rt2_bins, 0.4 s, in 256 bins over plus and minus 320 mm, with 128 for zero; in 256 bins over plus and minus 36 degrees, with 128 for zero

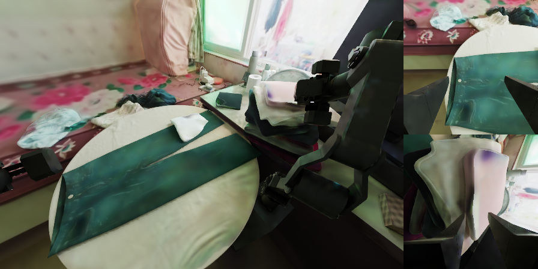R 137 -505 335, 56 -50 -66, 49 -45 75, 34. L 356 307 271, 75 0 -66, 1 -100 0, 86. Camera -19 23 561, 61 -38 -69, -53 -85 0

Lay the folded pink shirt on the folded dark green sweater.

0 131 126 123 130 132 128 155 128 128 128 128 128 128 0
